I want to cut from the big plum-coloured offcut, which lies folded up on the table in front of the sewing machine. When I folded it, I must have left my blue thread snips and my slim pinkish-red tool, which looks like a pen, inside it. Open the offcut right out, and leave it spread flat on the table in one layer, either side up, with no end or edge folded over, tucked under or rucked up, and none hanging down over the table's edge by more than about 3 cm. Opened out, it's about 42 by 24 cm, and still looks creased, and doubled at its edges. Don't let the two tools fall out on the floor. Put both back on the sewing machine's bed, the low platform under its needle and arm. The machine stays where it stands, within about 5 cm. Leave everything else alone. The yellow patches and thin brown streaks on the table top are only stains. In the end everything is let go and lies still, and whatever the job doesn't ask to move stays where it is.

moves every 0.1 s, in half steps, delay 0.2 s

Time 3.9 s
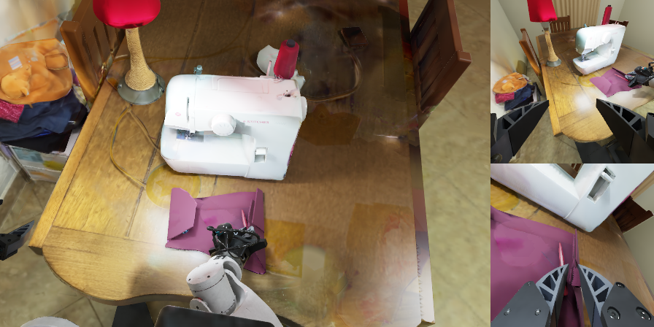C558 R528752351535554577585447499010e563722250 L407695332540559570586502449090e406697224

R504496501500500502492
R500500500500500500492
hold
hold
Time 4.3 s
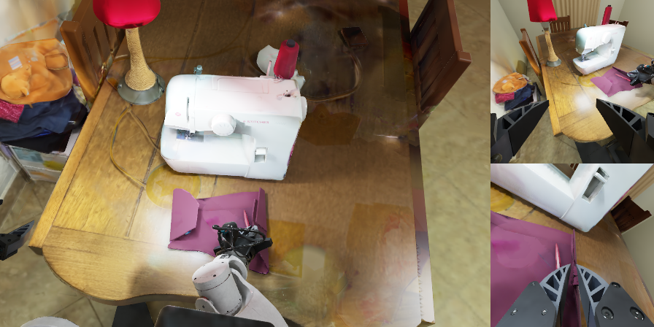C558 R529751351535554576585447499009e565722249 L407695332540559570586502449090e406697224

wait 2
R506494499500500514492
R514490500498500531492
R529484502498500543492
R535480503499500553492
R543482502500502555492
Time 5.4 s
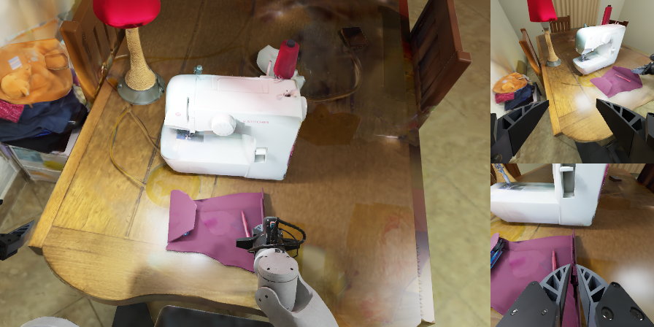C558 R537747351494566575600508501009e584715239 L407695332540559570586502449090e406697224

R549504503499504553492
R549514501497504551492
R547516502497502551492
R542518500496502547492
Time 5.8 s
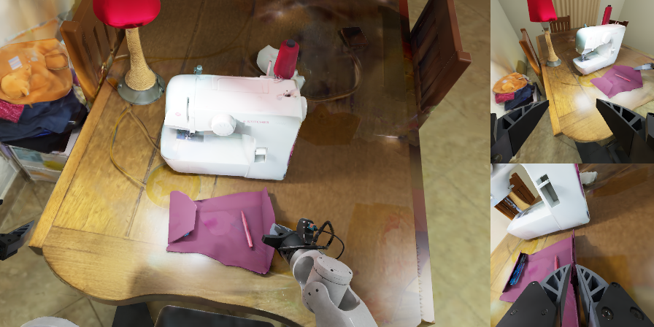C558 R544748351467559574588547501009e593709231 L407695332540559570586502449090e406697224

R541520502496504543492
R529516502499502533492
R522516501499502522492
R510508501498502512514e490508499
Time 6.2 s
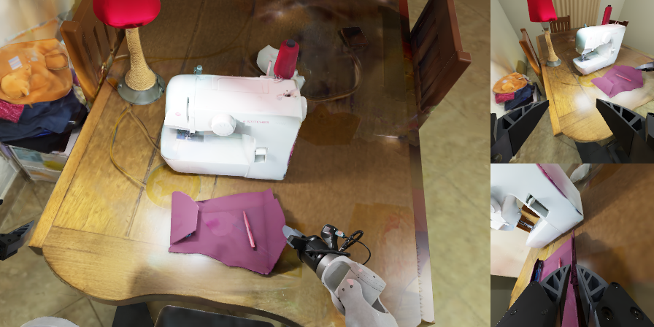C558 R550751351450546573569573500009e595707228 L407695332540559570586502449090e406697224

R506504501499502504508e492506499
R502498502
hold
hold
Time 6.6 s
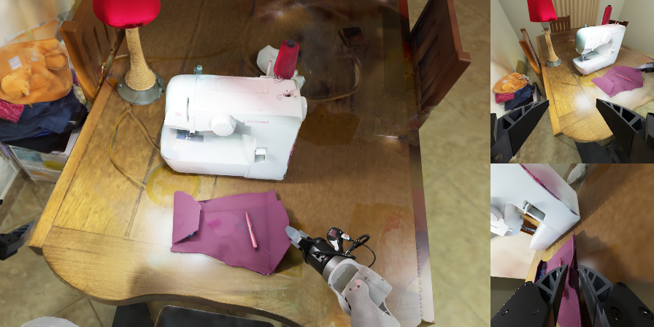C558 R551752351448544573564577499017e595707228 L407695332540559570586502449090e406697224

hold
R512510500501500490510
R522522501501500480510
R529524494500500470506
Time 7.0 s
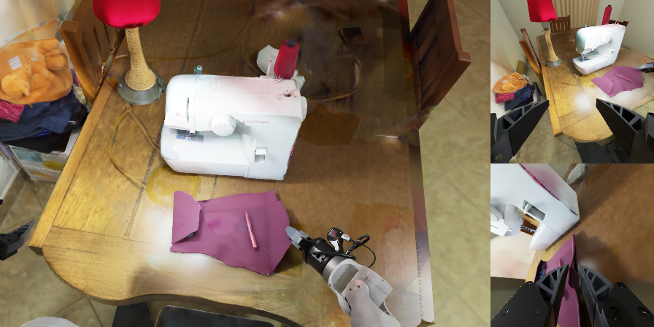C558 R552752351450545574566575499021e595707227 L407695332540559570586502449090e406697224

R535522489501500462500
R537506477501498476500
R540494466
R541492472
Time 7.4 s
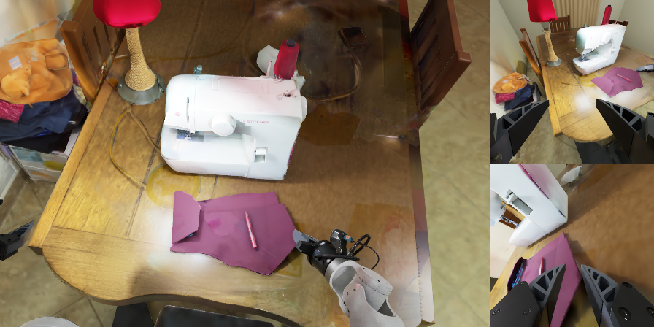C558 R559757349461555574581559500027e598704226 L407695332540559570586502449090e406697224

R529492480
R512496488
R504498497
hold
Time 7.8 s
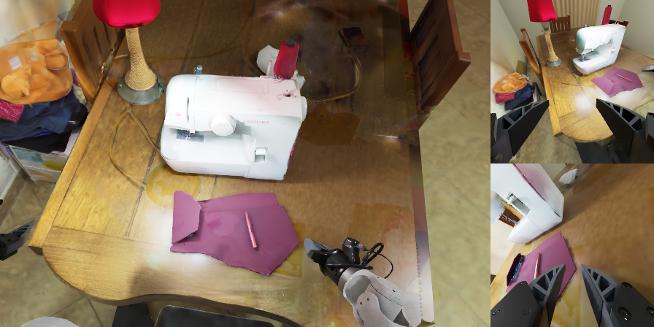C558 R566756344461555574581558499027e601699222 L407695332540559570586502449090e406697224

hold
R478488501507496489500
R458480504511494478500
R428476502516490468500
R413474502521488461500
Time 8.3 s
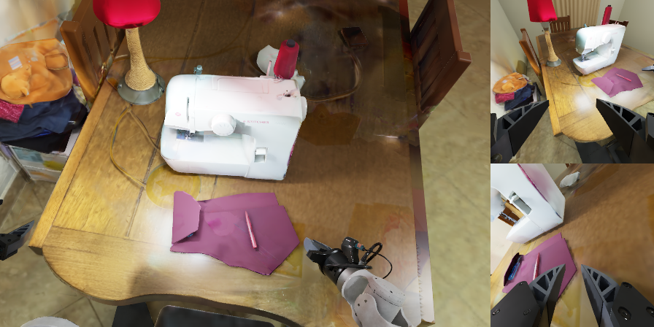C558 R563754345465555575586551503027e601700222 L407695332540559570586502449090e406697224

R399486502521486463500
R399504500519486463500
R405514497516488468500
R413516498514490472500e456540516
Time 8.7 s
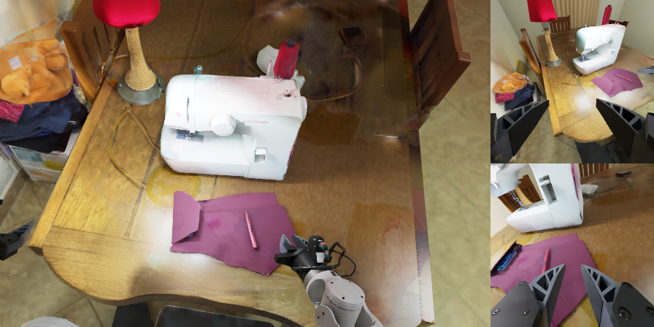C558 R546752346476553581597520516027e597704224 L407695332540559570586502449090e406697224

R431514498511492478500e461532513
R449514497506494487500
R476508499503498494500
R490504499
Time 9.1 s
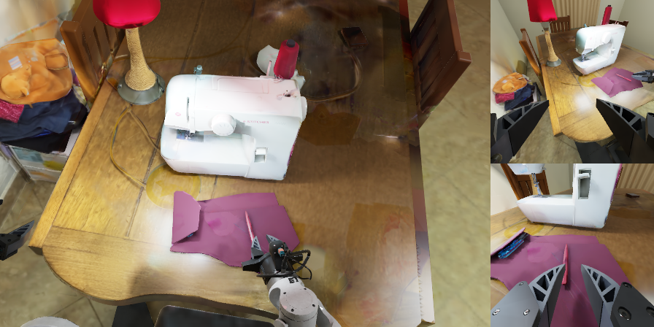C558 R532754346480549585597501522027e591710227 L407695332540559570586502449090e406697224

hold
hold
hold
hold
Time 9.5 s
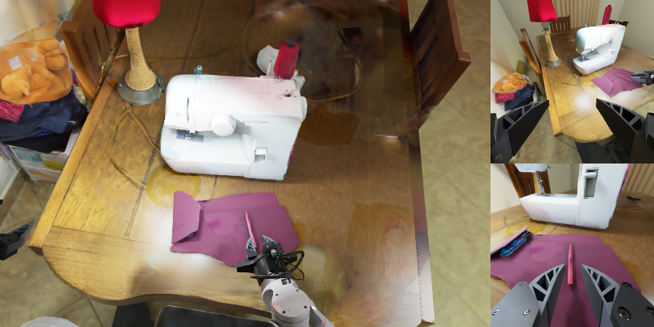C558 R531755346480549585597501522027e589711228 L407695332540559570586502449090e406697224

R497508506
R494518513
R490526518
R489530520500500498500
R494524513
R495514507
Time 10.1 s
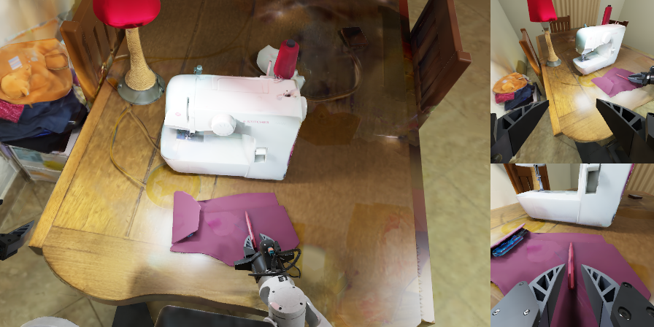C558 R530760349481550585598499522027e587713230 L407695332540559570586502449090e406697224

R499508504
R498506502
R498504502500500500473
R498504500498500500473
